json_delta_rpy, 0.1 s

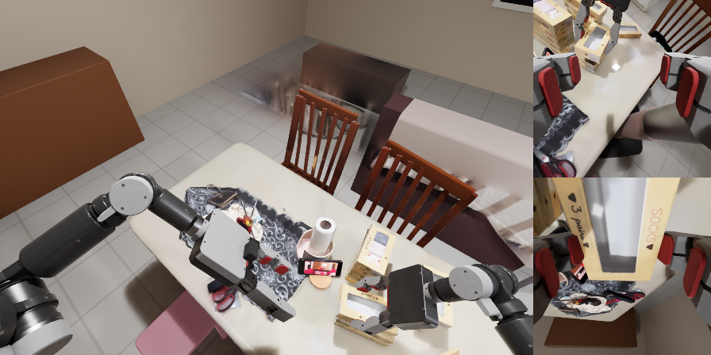R 315 -300 154, 12 40 -91, -95 32 2, 86. L 287 -53 394, -25 -72 -65, -95 5 31, 106. Base. Camera 80 -1 1048, 66 0 -75, 0 -100 0

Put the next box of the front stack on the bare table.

{"right": {"position": {"x": -3.4, "y": 11.7, "z": 12.6}, "rotation": {"roll": 1.6, "pitch": -0.1, "yaw": 2.0}}}
